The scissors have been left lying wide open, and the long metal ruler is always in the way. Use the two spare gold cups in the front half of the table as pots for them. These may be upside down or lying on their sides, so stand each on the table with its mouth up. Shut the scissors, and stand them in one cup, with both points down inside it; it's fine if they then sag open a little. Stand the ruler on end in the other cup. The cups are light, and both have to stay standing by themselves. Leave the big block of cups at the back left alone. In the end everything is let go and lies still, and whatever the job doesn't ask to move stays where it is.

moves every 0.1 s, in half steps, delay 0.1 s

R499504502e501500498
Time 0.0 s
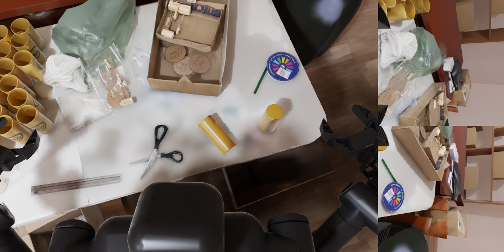C572 R600722334463526589592497539095e575749227 L382722328535526590593502464095e403745213

R494512508501496498500e499500494
R483526515500492497500e500498490
R476542522500488497500e501498483
R468552526502486497500e502496478
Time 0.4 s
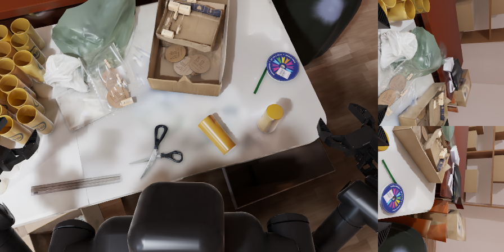C572 R598725336460526588590495543095e575749226 L382722328535526590593502464095e403745213

R462562526504486498500e501496473
R454570523504484501500e500494470
R450578519505484504500e502492468
R447582512506486505500e500492467
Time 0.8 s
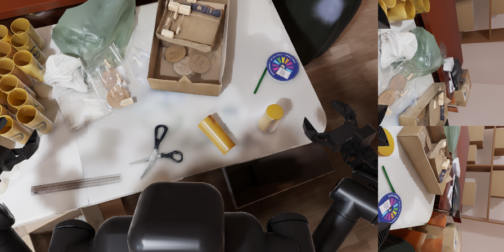C572 R589736341451522584585492552095e575748221 L382722328535526590593502464095e403745213

R446582504507490508500e500490464
R448580495507492511500e498490463
R453578486507496513500e499488466
R460576479506500515500e499488466
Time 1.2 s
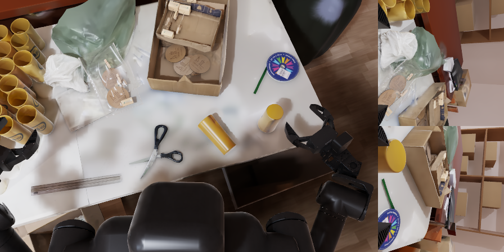C572 R579750342445513582582492556095e575746214 L382722328535526590593502464095e403745213

R466572471505502514500e499488466
R474564468503504512500e499488472
R480554467503504510500e500490474
R485544471503504510500e500490480
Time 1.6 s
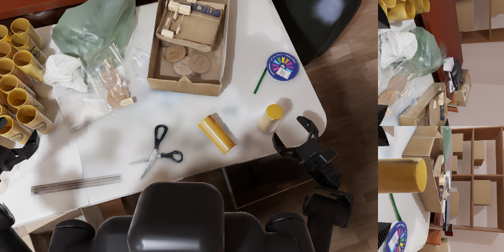C572 R573762337446503584584497554095e574744208 L382722328535526590593502464095e403745213

R490534477502504507500e499492484
R495524484e500496490
R498510493e499498494
hold
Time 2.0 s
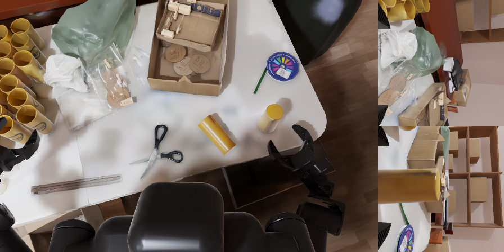C572 R572767333448500585585500552095e574743206 L382722328535526590593502464095e403745213

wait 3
R486504525499502502500e502506514
R461506571e507518546
R452502582e509520557
R469496547e506512535
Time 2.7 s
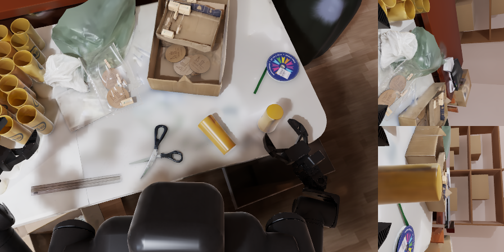C572 R567768341449500586586500551095e575745210 L382722328535526590593502464095e403745213

R491500511
hold
hold
hold
R499502504500500500486
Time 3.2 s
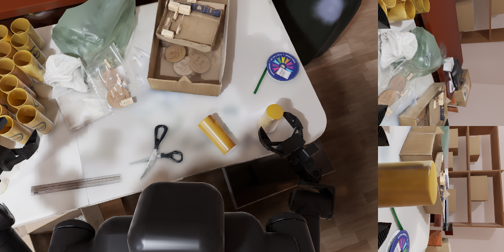C572 R565768345448500586586500552095e575746213 L382722328535526590593502464095e403745213

R497502508500500500486
R498498506500500500460e522492504
R499498502500500500460e527490501
R497500498500498497460
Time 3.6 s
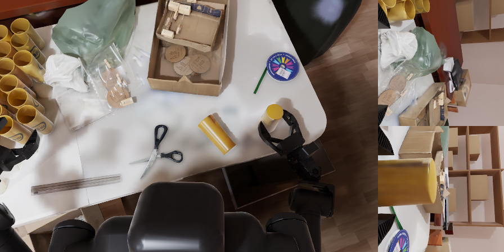C572 R565768346449500586586500551069e577746214 L382722328535526590593502464095e403745213

R497502498500498500460
R498494499500500500460
R502486501500500500460
R500474500e525486491
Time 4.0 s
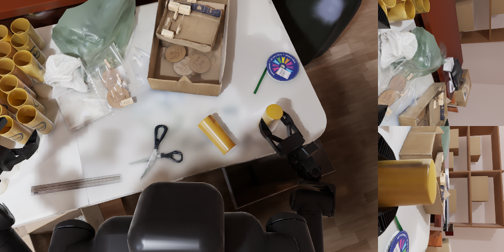C572 R564768346448500586586500552057e579744213 L382722328535526590593502464095e403745213

R502466501500500500506e527484491
R497468498
R498474499
R502484501
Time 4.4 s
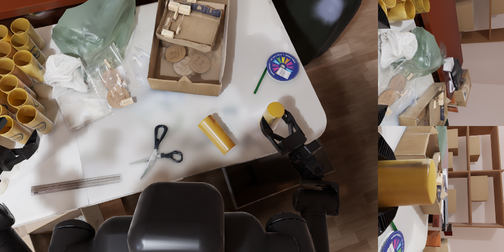C572 R564763345448501586586501552057e582742212 L382722328535526590593502464095e403745213

R502492501
R502496501
R502496501
hold
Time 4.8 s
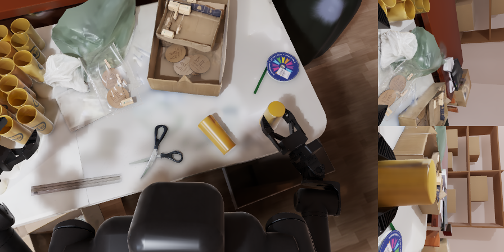C572 R564762346448501585585501552057e582742211 L382722328535526590593502464095e403745213

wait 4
R498500499514500478500
R498500499528500454500
R500504500541500433500
R502504501550500420500
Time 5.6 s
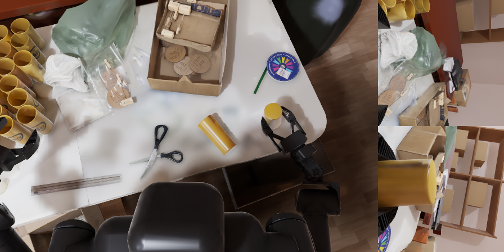C572 R564761345448500585584480551057e582742212 L382722328535526590593502464095e403745213

R505504504552502416500
R509502505553502415500
R510500503553502415500
R510496503553502415500
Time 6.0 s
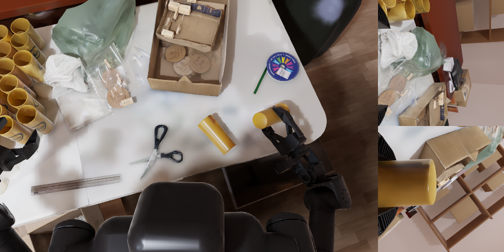C572 R563762345448500585544414527058e582744218 L382722328535526590593502464095e403745213

R508492503555502413500
R508488503556500412500
R506488502558500408500e507490475
R503490500558500408500e510484465
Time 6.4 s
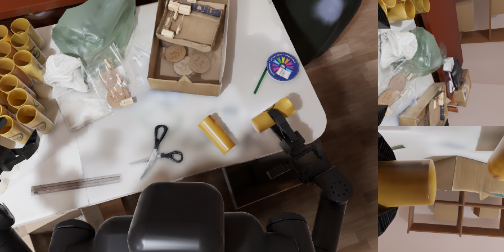C572 R565762346448501586482402490058e581745218 L382722328535526590593502464095e403745213

R492494497554498410500
R490496497555498413500
R491496498555498413500
R492498497553500415500e504492485
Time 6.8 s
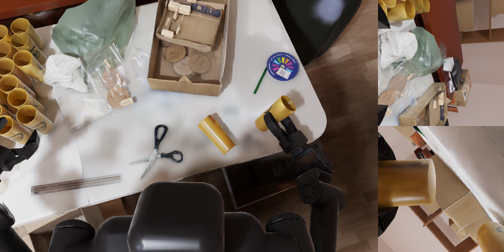C572 R565761346448500586428446457058e582743213 L382722328535526590593502464095e403745213

R494498498544500430500e511492493
R495506496533498444500
R490506490518498471500
R482502484505496494500
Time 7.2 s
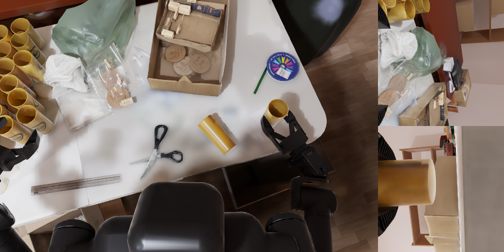C572 R564761345448500585415498448058e583742211 L382722328535526590593502464095e403745213

R484502488
R484500488500496500500
R481500485500494500500
R481502483500494500500
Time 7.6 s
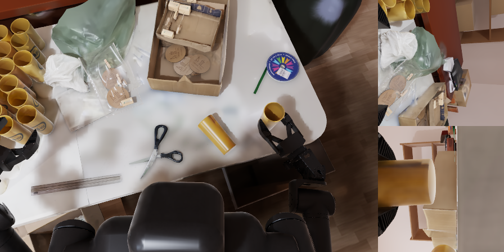C572 R562761343446500584416500446058e582741210 L382722328535526590593502464095e403745213

R484500485502494501500
R486500489
R487504490500496500500e510494497
R487508490500494500500e511494499
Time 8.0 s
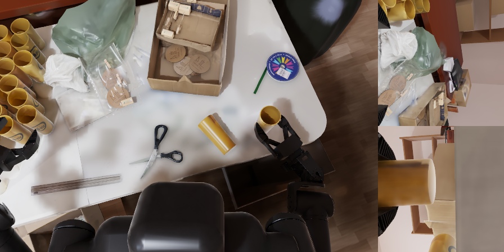C572 R558761340442500581419500442058e582741208 L382722328535526590593502464095e403745213

R490508490501494498500
R492508491500496500500
R492506494500496500500
R494506495
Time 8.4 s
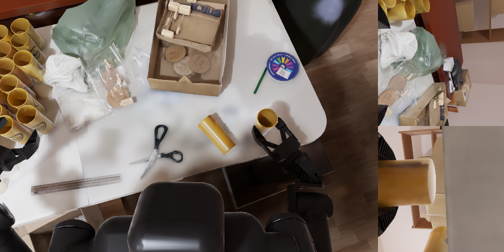C572 R556762338439500579421500439058e584740208 L382722328535526590593502464095e403745213

R494506495500496500500
R494504495
R495504496
R497506498500498500500
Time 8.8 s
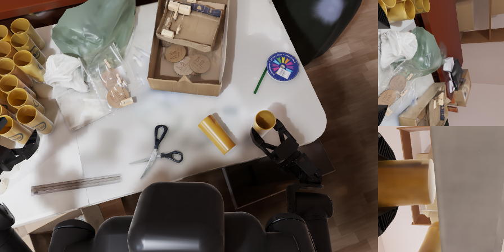C572 R554764337437500578422500437058e584740208 L382722328535526590593502464095e403745213

R498510496
R498510499500498500500
R498508499501496498500
R500508500
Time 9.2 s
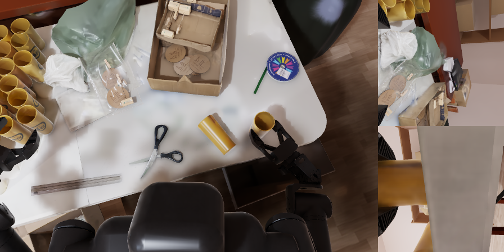C572 R554765336436500577423499436058e584740209 L382722328535526590593502464095e403745213

R500508500
R498510499500498500500
R498506499
hold
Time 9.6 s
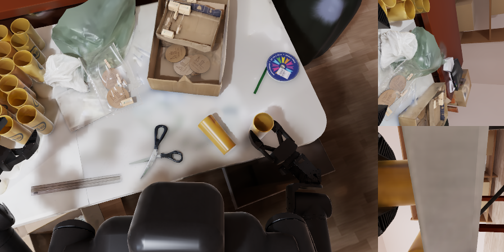C572 R553767336434501575425500434058e584741210 L382722328535526590593502464095e403745213

hold
hold
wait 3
R500500503502500501537
R500500503502500501537
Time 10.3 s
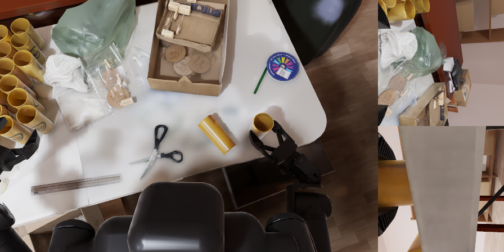C572 R553767336434500575425500434060e584741210 L382722328535526590593502464095e403745213

R499502502500500500531
R497500500500500500515
hold
hold
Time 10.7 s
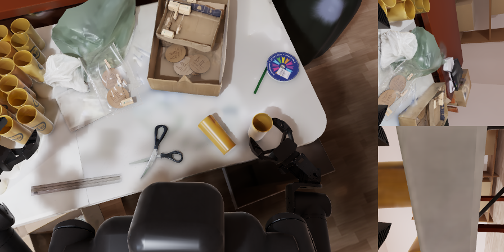C572 R553767336434500575425500434095e584741210 L382722328535526590593502464095e403745213

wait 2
R520494480e502492484
R559480437499500502500e505472448
R592464401e506454421
R579466414e503456431
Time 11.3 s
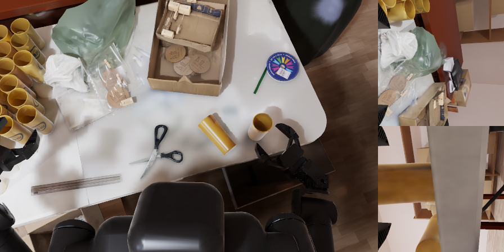C572 R557765331433499575425499433095e584739206 L382722328535526590593502464095e403745213

R539482459e501476466
R510492490
hold
hold
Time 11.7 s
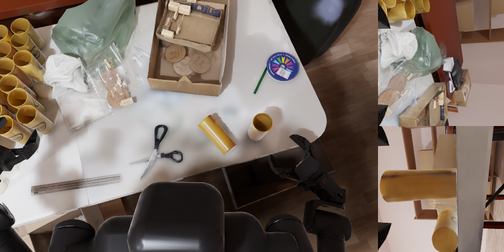C572 R567761320434500575425499434095e584733198 L382722328535526590593502464095e403744212

hold
Le496498499
L498498503499500502500e488492496
L492496507496500505500e475484493
L490494510495500506500e462474491
L489494514494502508500e450464486
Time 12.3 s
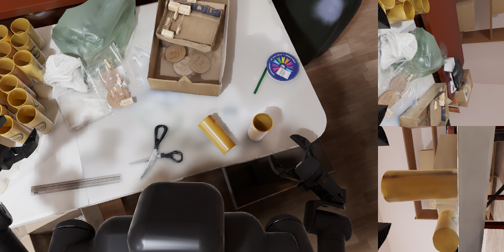C572 R567761320434499575425499434095e584733198 L381721329534527590593504463095e399742212

L489494517491502508500e440454486
L491494521490502510500e432444490
L496494525487502510500e428432495
L501496531486504512500e423422501
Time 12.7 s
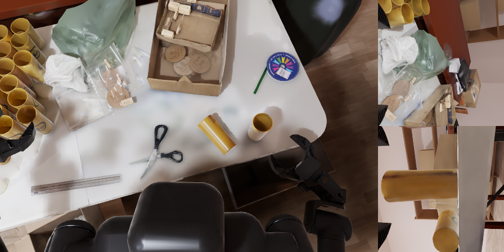C572 R567761320434499575425499434095e584733198 L380719333534534588592507462095e387732210

L509500535485504513500e423412511
L518506539482504514500e426404521
L528514542477506513500e429396536
L540522543477506513500e436392549
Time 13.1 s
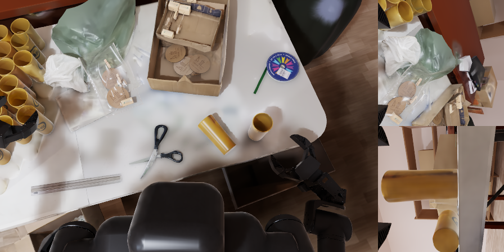C572 R567761320434499575425499434095e584733198 L383719341533547582590510458095e372714213

L550530544475506513500e447392562
L562542541472508514500e457392578
L570550537472508516500e469396592
L582564528471508515500e484406602
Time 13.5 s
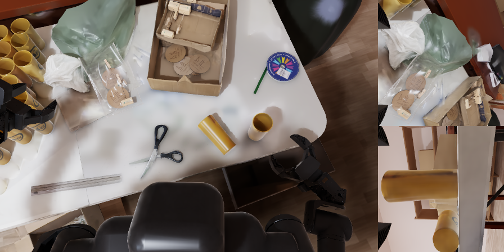C572 R567761320434499575425499434095e584733198 L395725350531563571587511452095e362693227

L592574518468508516500e497416614
L599582509467510517500e511428623
L606588496468510518500e526442626
L607592482468510518500e539454626
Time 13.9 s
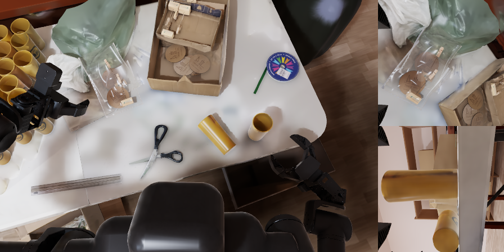C572 R567761320434499575425499434095e584733198 L414739353527580554583509445095e362677250

L610594466468512518500e551470623
L608594455468514518500e561484621
L607588444470514520500e570496612
L603582436473514519500e574508603
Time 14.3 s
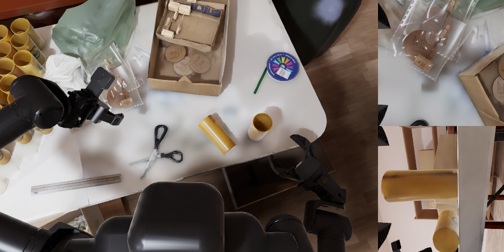C572 R567761320434499575425499434095e584733198 L436757346519593533577507437095e373671275

L596576428474516518500e577516590
L589568425475516516500e577522580
L582556424478514516500e577524567
L573548425480514513500e571526555
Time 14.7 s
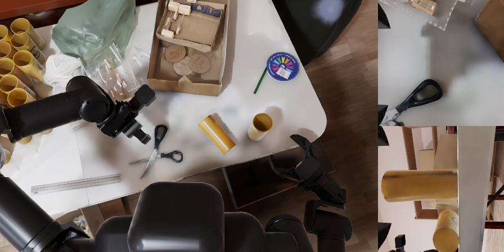C572 R567761320434499575425499434095e584733198 L456771332509599514570504428095e388673293

L561540431484514511500e564526545
L549530440487512510500e556524533
L541522451488508509500e546522526
L531516463491506505500e535516517
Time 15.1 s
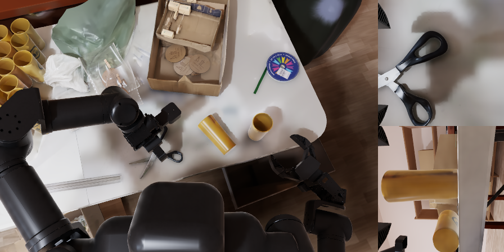C572 R567761320434499575425499434095e584733198 L466778320502600504563502423095e399677301

L517510481496504502500e518510509
L506504492e508504503
hold
hold
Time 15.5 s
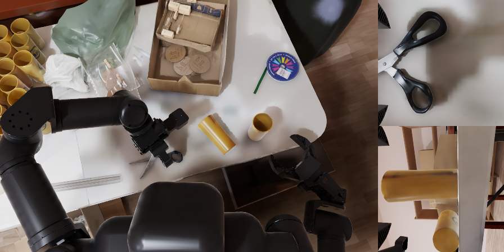C572 R567761320434499575425499434095e584733198 L470780315500600500561500421095e404680303

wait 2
L497512500
L494524501
L496536499
L496542499
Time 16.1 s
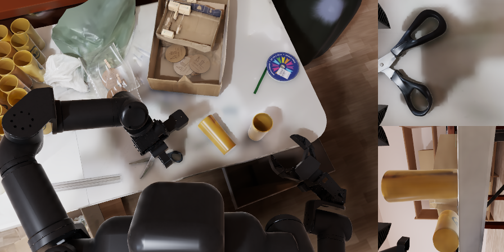C572 R567761320434499575425499434095e584733198 L470783315500600501561500421095e404681303

L498536499
L498530499
L500520500
L498514499
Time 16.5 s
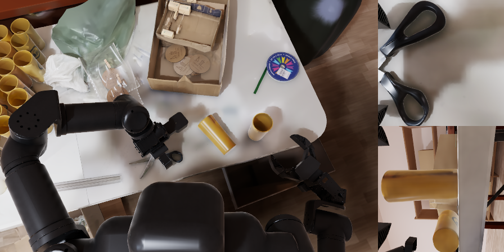C572 R567761320434499575425499434095e584733198 L470789315500600501561500421095e405685303

L503496502500500500488
L506480505500500500488
L510478510500500500477
L512482514500500500482
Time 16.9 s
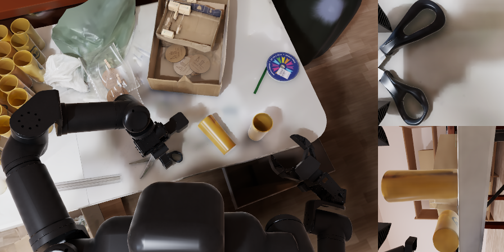C572 R567761320434499575425499434095e584733198 L470789315500600500561500421088e405685304

L513486513500500500475
L515488514500500500482
L513490513500500500477
L511490511500500500484
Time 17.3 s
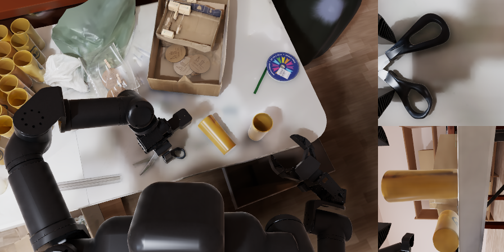C572 R567761320434499575425499434095e584733198 L473786317500600500561500420059e408683305

L510492510500500500477
L510494510501500498483
L508496506501498498460
L505498506500498500462
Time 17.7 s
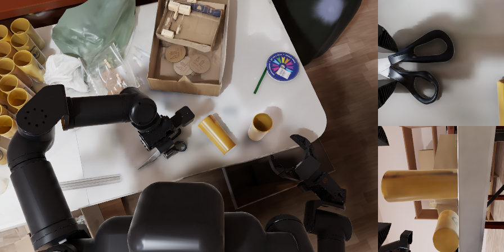C572 R567761320434499575425499434095e584733198 L474785319500600500561500420038e410682306

L502498504500500500463
L500498503500500500463
L500490503
L500482500
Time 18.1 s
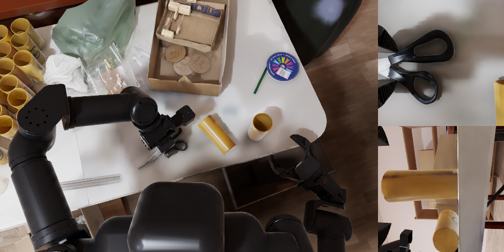C572 R567761320434499575425499434095e584733198 L475784319500600500561500421038e410682306

L500468503
L499456502
L499468504
L499488504
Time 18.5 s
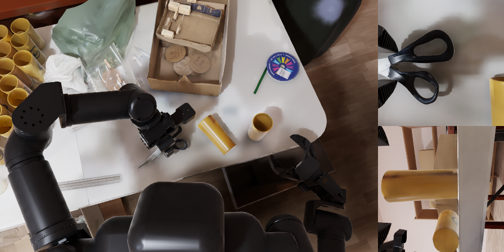C572 R567761320434499575425499434095e584733198 L475778319500600500561500421038e410679306

hold
hold
L504474501502502494490
L509448502506502489490
L522434507514502478490
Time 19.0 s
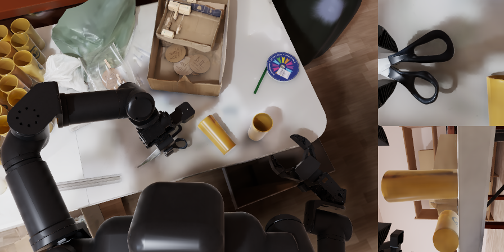C572 R567761320434499575425499434095e584733198 L475775319502600501560499420038e407677304

L531434509519504469490
L539436505519506466490
L546436506519506466490
L550442504516506467490
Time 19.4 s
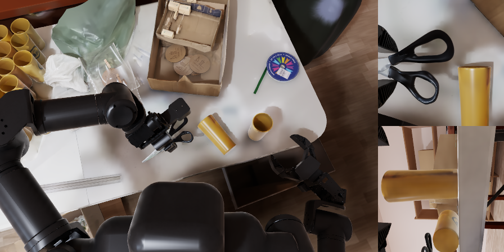C572 R567761320434499575425499434095e584733198 L482762321523597513558498418038e396675299

L552446505516506469490
L552452505514504473490
L552454502512504474490
L551458506514504475490
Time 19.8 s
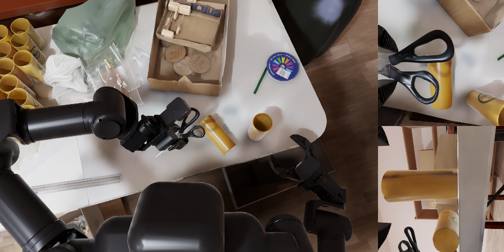C572 R567761320434499575425499434095e584733198 L491752322541589521554495416038e390677295

L552458505514504475490
L553460503511504476490
L555462504511504476490
L555464507513504477490
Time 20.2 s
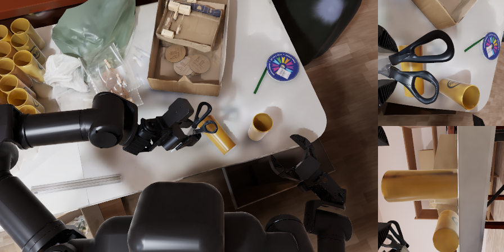C572 R567761320434499575425499434095e584733198 L502744324556578528551494414038e388679293

L555466504513504477490
L558466504513504477490
L559466502510504477490
L559468502510504477490
